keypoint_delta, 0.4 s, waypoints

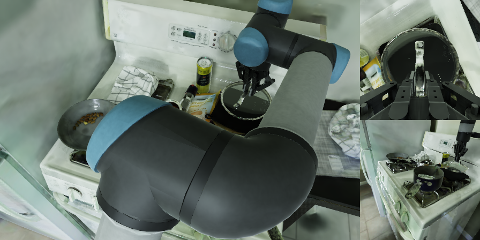R 219 615 585, 0 100 0, 67 0 -74, 15. Camera 778, 0 80 60, 100 0 0

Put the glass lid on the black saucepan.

R464446363511499490491499511
